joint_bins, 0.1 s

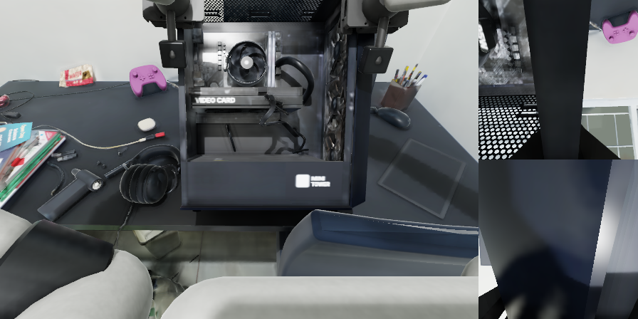R joints 32 133 83 -113 -21 -33 -47, 595 -171 377, 79 0 -61, -1 100 -1, 51. L joints 31 135 83 -110 -20 -35 -47, 600 174 385, 79 2 -61, 0 100 3, 11. Torso joints 615. Base. Camera 65 62 534, 70 0 -72, 0 -100 0

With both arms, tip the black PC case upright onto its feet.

130 127 130 126 121 133 131 21 130 126 130 125 122 134 128 0 128 128 128 128
